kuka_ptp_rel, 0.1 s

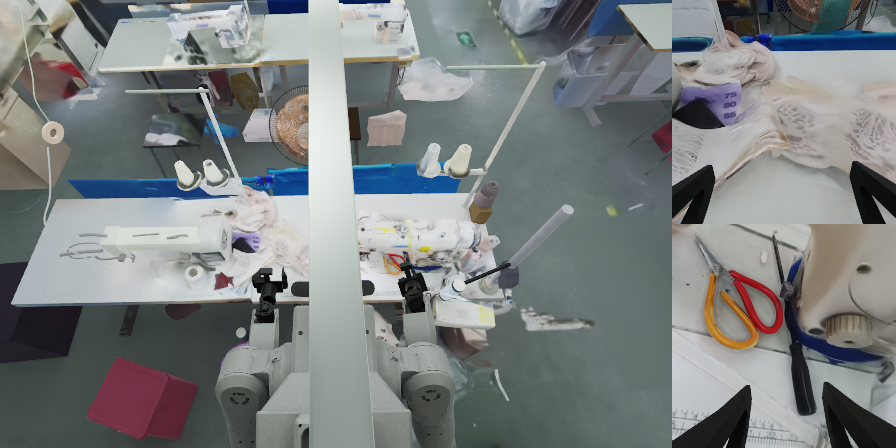R joints 27 -12 -5 127 17 -54 16, 424 -314 102, 71 -12 -69, 15 -94 31, 48. L joints -30 4 4 -125 4 25 -1, 456 255 135, 94 2 -34, 1 -100 -2, 89. Camera -117 -10 1471, 51 0 -86, -2 -100 -1

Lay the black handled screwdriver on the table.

R: PTP_REL {A1 -1.32, A2 1.23, A3 -0.67, A4 -1.11, A5 7.87, A6 0.20, A7 5.39}
R: GRIP(40.3)
